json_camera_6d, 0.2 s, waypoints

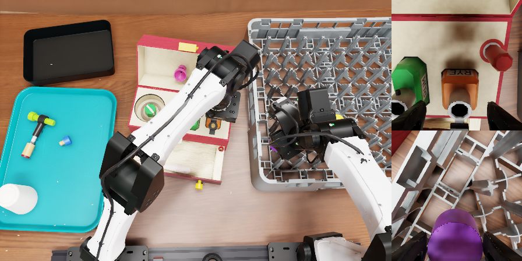R 220 21 846, -18 5 98, 86 -48 18, 43. L 46 -43 825, -2 27 96, 99 15 -2, 48. Camera 907, 1 -33 -94
{"right": {"position": [0.220, 0.021, 0.846], "rotation": [-0.480, -0.876, -0.049, 0.858, -0.480, 0.182], "gripper": 0.043}, "left": {"position": [0.046, -0.043, 0.825], "rotation": [0.152, -0.951, 0.271, 0.988, 0.151, -0.024], "gripper": 0.048}}

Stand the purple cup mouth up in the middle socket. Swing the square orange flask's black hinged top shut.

{"right": {"position": [0.220, 0.021, 0.846], "rotation": [-0.481, -0.875, -0.050, 0.857, -0.482, 0.183], "gripper": 0.038}, "left": {"position": [0.063, -0.047, 0.792], "rotation": [0.177, -0.983, 0.043, 0.983, 0.174, -0.052], "gripper": 0.049}}
